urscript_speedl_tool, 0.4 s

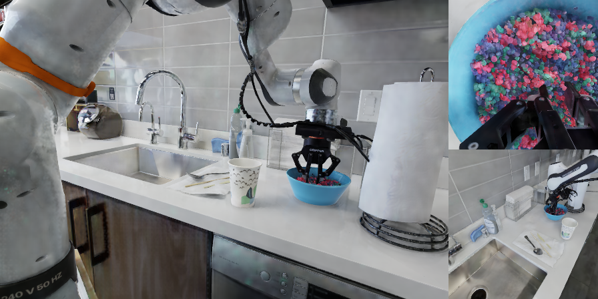R 267 258 716, -4 99 -10, -94 0 34, 24. Camera 294, 1 22 98, 100 -3 0

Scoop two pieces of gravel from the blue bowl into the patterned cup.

speedl(in_tool([0.015, 0.004, -0.123, -0.01, -0.10, 0.22]), a=5)
rq_move(254)
